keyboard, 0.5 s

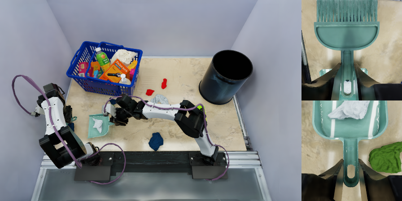R -190 894 354, -76 65 -7, -10 -1 100, 26. L -434 841 345, -35 94 -3, -9 -1 100, 21. Camera 978, 1 88 48, 100 -1 0

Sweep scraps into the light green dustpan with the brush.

R> a7 f15 w3 l1 x25 L> d18 f24 s10 k1 e1 l8 x21
